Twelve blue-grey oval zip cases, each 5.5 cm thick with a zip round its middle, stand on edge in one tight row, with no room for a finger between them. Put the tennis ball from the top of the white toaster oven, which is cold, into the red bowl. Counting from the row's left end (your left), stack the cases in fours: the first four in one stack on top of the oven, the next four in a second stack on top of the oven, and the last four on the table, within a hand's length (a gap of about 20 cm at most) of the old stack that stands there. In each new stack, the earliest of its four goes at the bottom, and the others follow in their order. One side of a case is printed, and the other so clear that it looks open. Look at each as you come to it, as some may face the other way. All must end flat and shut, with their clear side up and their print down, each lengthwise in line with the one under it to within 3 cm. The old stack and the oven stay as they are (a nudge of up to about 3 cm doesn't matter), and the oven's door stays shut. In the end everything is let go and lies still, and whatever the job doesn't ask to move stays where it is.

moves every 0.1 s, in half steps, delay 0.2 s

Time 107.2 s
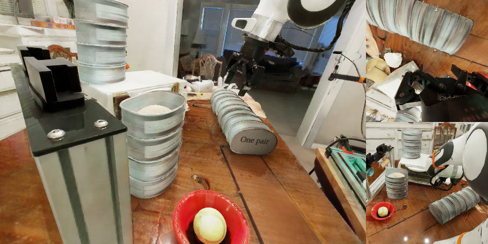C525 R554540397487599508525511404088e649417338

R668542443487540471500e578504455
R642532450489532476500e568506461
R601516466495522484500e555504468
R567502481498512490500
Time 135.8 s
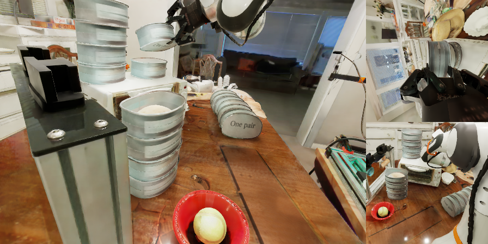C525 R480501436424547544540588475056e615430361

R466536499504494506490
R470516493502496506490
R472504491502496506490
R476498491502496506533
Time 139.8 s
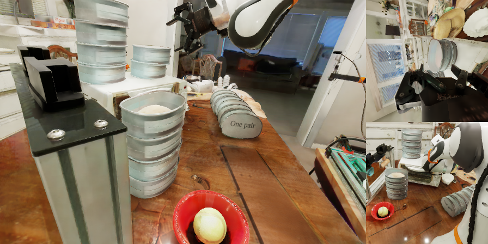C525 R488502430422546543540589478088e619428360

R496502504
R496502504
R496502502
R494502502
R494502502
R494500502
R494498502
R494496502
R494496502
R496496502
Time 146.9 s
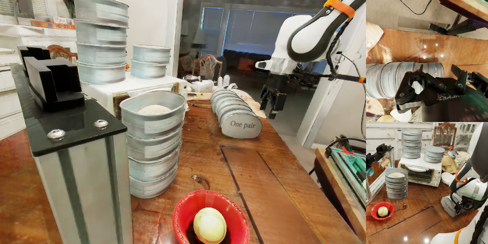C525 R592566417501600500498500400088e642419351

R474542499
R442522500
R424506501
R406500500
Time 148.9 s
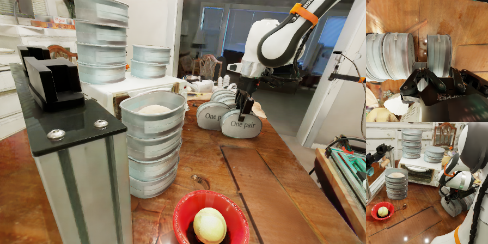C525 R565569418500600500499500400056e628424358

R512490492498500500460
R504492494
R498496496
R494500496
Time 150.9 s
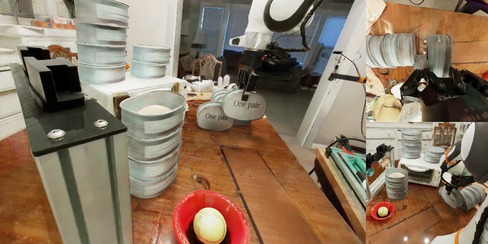C525 R562547416500600499499499400056e638419349

R502498504
R502498502
hold
hold
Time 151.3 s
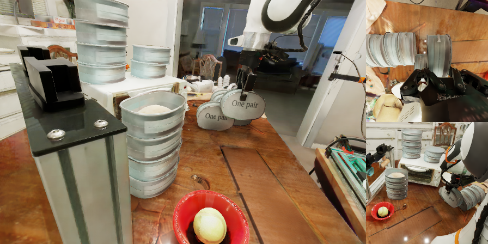C525 R561547417500600499498499400056e637419349

hold
R480462503508486506490
R460426504513474515490
R438392507519466521490
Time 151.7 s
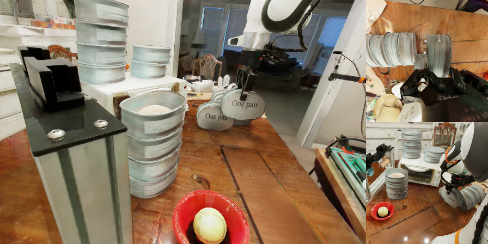C525 R561546417500600500499500400056e638419349

R426374509523464525490
R419370511525464525490
R417376511525464525490
R411384512525464523490
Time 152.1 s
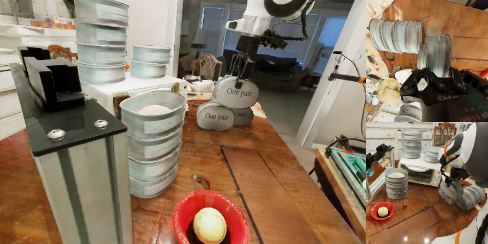C525 R550531419490599508513509401056e641418345

R407390514527464523490
R411406516527464523490
R417418515529466523490
R425430515529466521490
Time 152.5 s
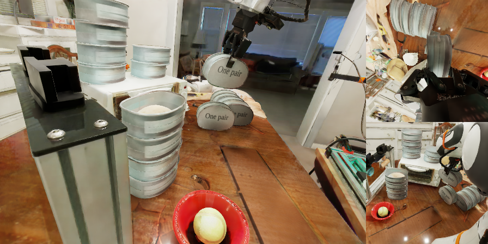C525 R537514421477596517526523406056e644417342

R427434513529468521490
R427436513529468521490
R423436513531470521490
R421438515531470519490
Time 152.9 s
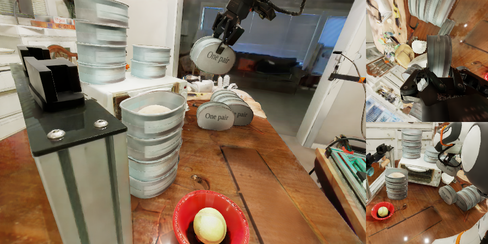C525 R526504423464590526536538415056e644417342

R417440517531472519490
R413446518531472519490
R409450520533472519490
R405456522533472519490
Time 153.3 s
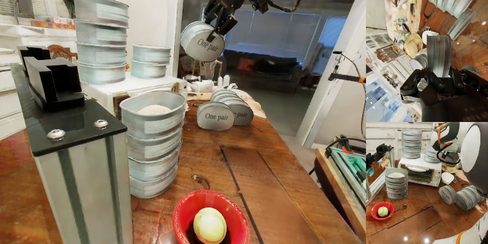C525 R516494425452582533541554426056e643418342

R403458522533474517490
R399462524535476517490
R397466526535476517490
R395474526535476519490
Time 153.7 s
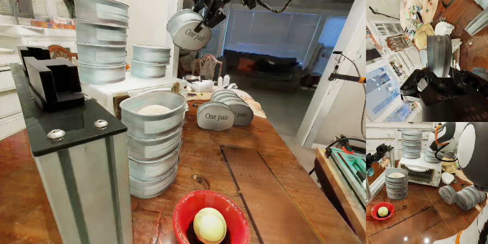C525 R504487427441572538544567441056e638419345

R393480526535476519490
R391492526535478519490
R389500525537480520490
R393516528535482519490
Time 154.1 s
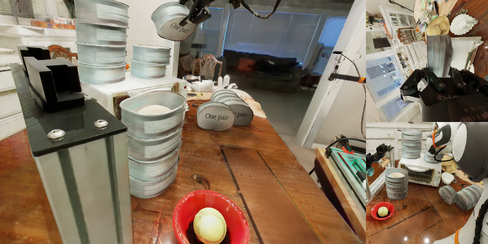C525 R490484429432560542543580458056e629422350

R395528526535484521490
R421544519525488517490
R447554514515494513490
R470548511510496508490
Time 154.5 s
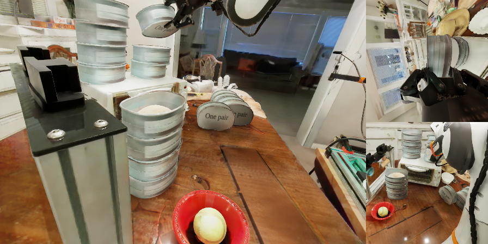C525 R477488432424547545540588474056e617427354

R485532513506500508490
R493512514504502508490
R497506514502502506490
R500504510500502504533
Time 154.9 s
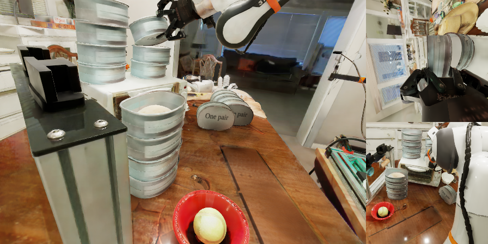C525 R474495432422544545539590479056e609432354

R500504510500502504533
R500504510500502504533
R500502510500502504524
R500500510500502504515
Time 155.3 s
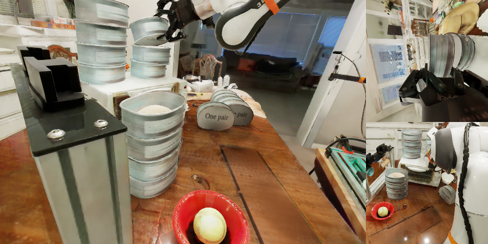C525 R474495432422544545539590479073e609432354

R500498508500500504506
R500496506
R500496504
hold
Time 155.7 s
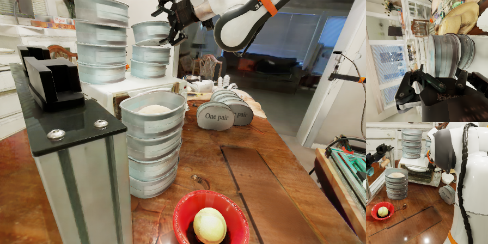C525 R474496433422543545537590478088e608433354

R498498496
R498500496
hold
hold
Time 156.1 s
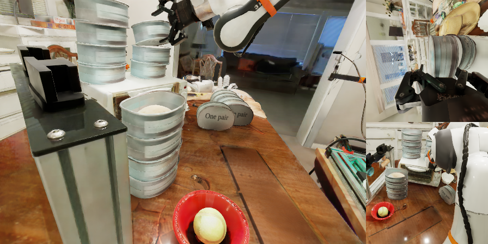C525 R474495433422543545537590478088e608433355

R492504506500500496500
R480506511498500494500
R498506502498500494500
R518508491498500494500
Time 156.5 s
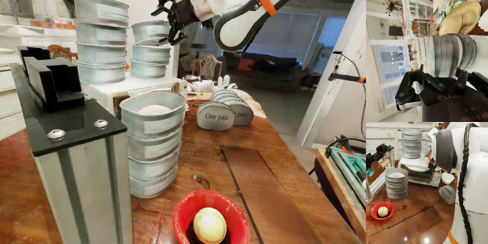C525 R473495433421543545537590478088e608433355

R549508476498500494500
R568508463498500494500
R570504461
R584468453
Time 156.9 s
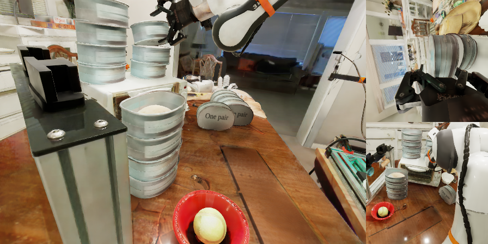C525 R474496433422543544538590479088e609432355

R594434448
R582438457
R568460465494502496500
R551494474492502494500
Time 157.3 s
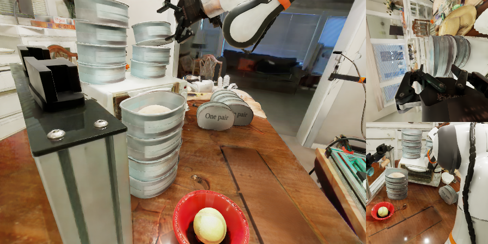C525 R481489428421542545537591481088e615428351

R539514486492504492500
R528520489494504492500
R524518491494502494500
R518510489496500496500
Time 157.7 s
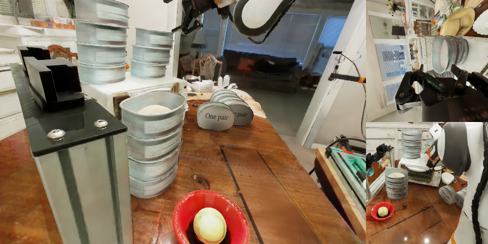C525 R485486427422543545537590479088e621424349

R516502495
R510498496
R504496498
hold
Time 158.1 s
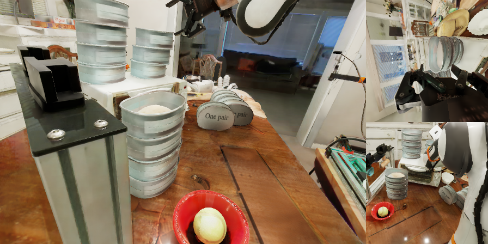C525 R488488425423545545539589477088e622424348

R496500500
R496502502
R496502502
R496502504
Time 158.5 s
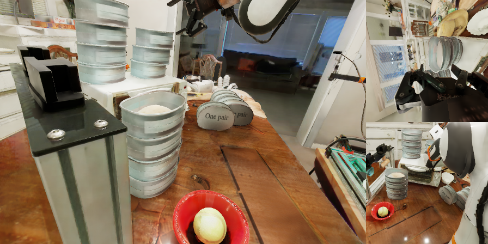C525 R488488425423545544539589477088e623423348

R496502504
R496500504
R496500504
R496500504
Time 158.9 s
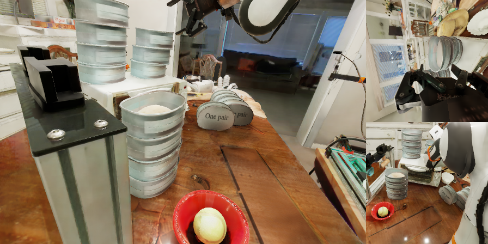C525 R488488425422545544539589478088e623423348

R520518507488508496500
R544536510476514489500
R562552511467520485500
R576556505461522484500
R582558499459524484500
R582560495459524484500
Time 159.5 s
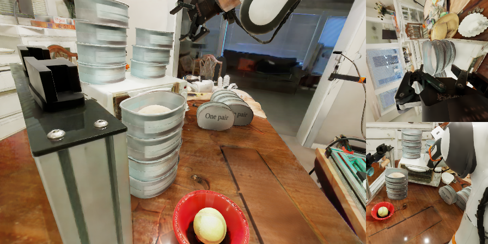C525 R493495428430555545544583466088e625422348

R579562489459524484500
R577562487459524484500
R573564487459526484500
R571564487461528484500
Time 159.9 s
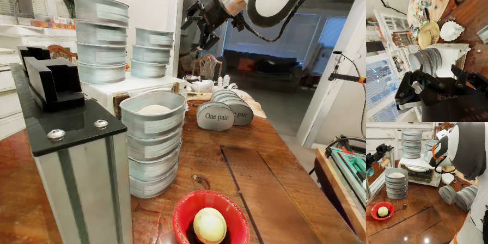C525 R505505430442570541546570446088e630421349

R571564487461530484500
R569564489463530484500
R568564491463530484500
R566564491463532484500
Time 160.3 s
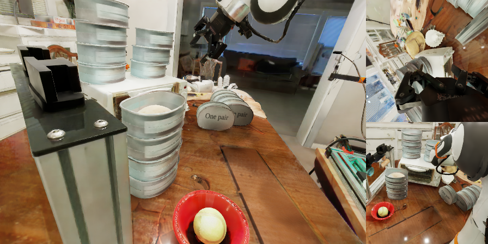C525 R515516431455582535544555429088e632420349

R564564493465532485500
R562566495465534485500
R560568498467536483500
R558572500469536483500
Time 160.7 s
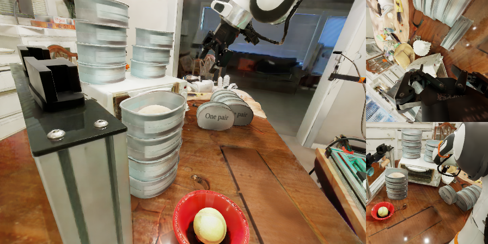C525 R526526431469591526537537415088e632421350

R552572504469536481500
R548572506471538481500
R542566510473536481500
R534558509477532483500
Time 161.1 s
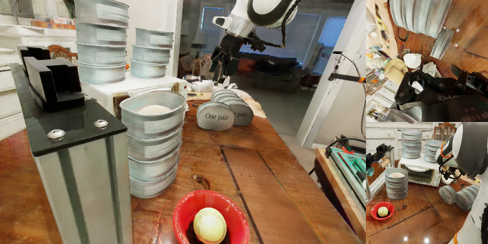C525 R538537430483597516524520405088e629422351

R524548507479528487500
R508532504484520491500
R504526504488518494500
R500522502488516496500
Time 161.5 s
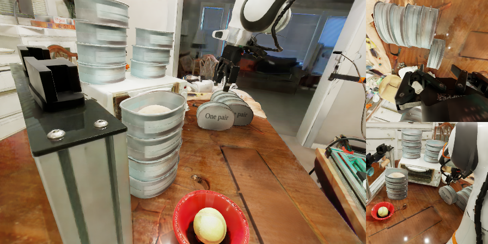C525 R545545431493599508513509401088e625423353

R502520500488516496500
R500518502490514496500
R500516502490512496500
R498516502492512498500
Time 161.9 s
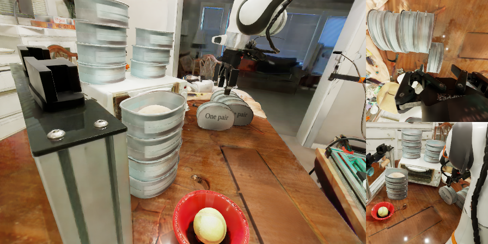C525 R548548432497600505507505400088e622425354

R496516500492512498500
R496516500492512498500
R492510500492510500500
R490506500494508500500
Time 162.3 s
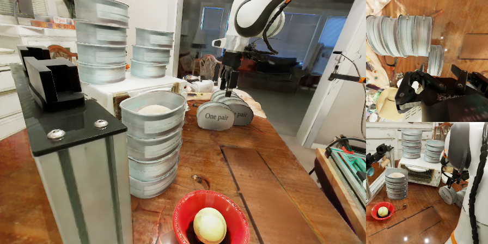C525 R550551432500600502504502400088e621426355

R486502499496506502500
R486500499496504502500
R486500497496504502500
R486500497496504502500
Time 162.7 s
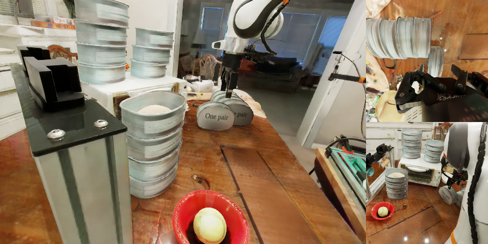C525 R550551432501600502502502400088e620426355

R486500499
R490500500
R494502500
hold
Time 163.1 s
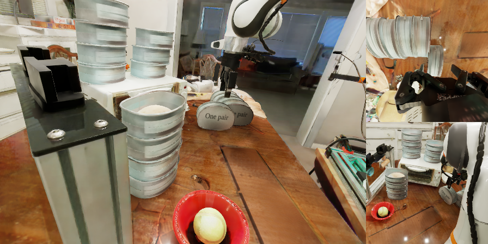C525 R549551432500600500500500400088e619427355

hold
hold
hold
hold
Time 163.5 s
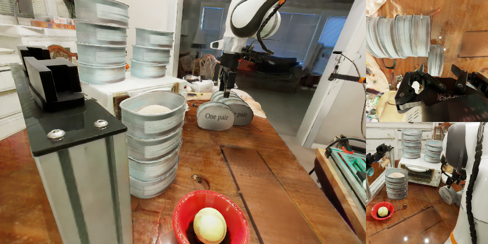C525 R548552432501600500500500400088e618427356

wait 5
R482522495
R464544493
R458552492
R466562503
R477562513
R487562517
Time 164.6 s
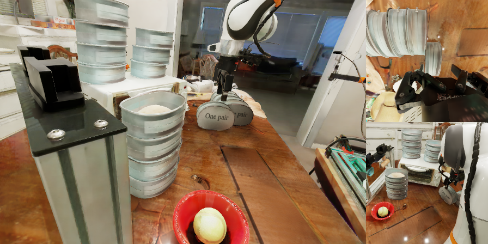C525 R544556429501600497500497400088e615429356

R491558520
R491548518504496502500
R491538516504496504500
R491524516506496504460
